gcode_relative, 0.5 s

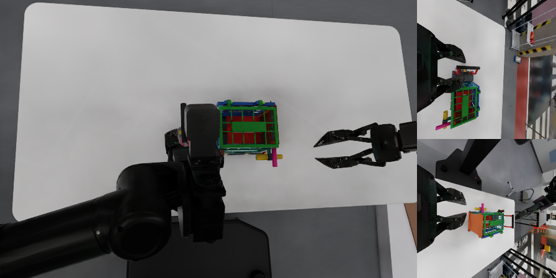R 374 -196 184, -4 70 -71, 100 5 -1, 26. L 414 123 217, 57 1 -82, 4 -100 2, 40. Camera 300 194 843, 15 -18 -97, -3 -98 18

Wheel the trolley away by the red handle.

T1 G91 G1 X0.0 Y0.0 Z0.0 A0.0 B0.0 C0.0 S26.8
T2 G91 G1 X15.5 Y4.6 Z-15.0 A0.4 B0.2 C-1.0 S40.0
